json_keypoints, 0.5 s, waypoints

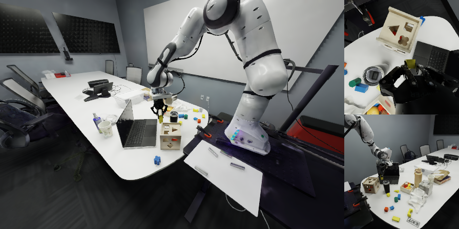R 497 170 163, -31 17 -93, 46 89 1, 28. Camera 1 611 610, 55 -64 -54, -75 -66 3
{"arm": {"points": [534.0, 149.0, 275.3, 485.6, 148.2, 162.9, 507.6, 191.2, 163.5]}}

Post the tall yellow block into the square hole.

{"arm": {"points": [470.9, 167.3, 384.8, 430.4, 188.1, 273.3, 443.6, 203.7, 273.3]}}
